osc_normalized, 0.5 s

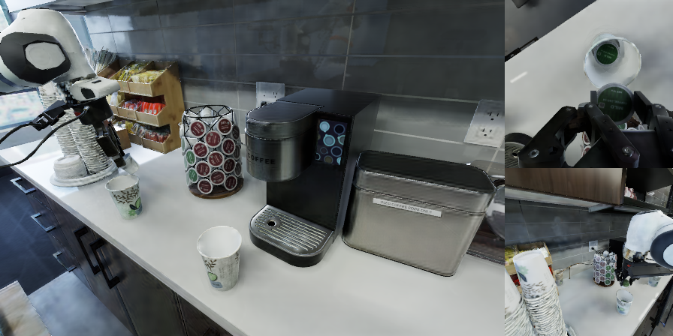R 436 103 184, 15 -9 -98, 49 87 -1, 48. Camera 172 -549 463, 70 54 -47, 60 -80 -3

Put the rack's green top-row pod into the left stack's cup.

[-0.095, 0.020, 0.008, 0.071, 0.147, 0.039, 0.83]
